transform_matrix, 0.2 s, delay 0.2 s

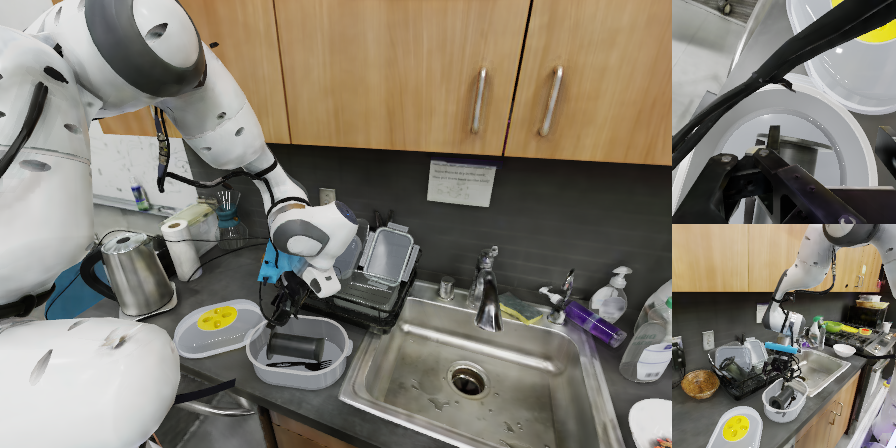R 438 82 121, -21 55 -81, 92 39 3, 72. Camera -57 -327 697, 81 36 -47, 38 -92 -6
matrix: -0.333 0.920 -0.207 0.438 0.741 0.390 0.547 0.082 0.584 0.029 -0.811 0.121; gripper: 0.072

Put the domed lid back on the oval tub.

matrix: -0.425 0.876 -0.228 0.435 0.749 0.481 0.455 0.160 0.509 0.023 -0.861 0.128
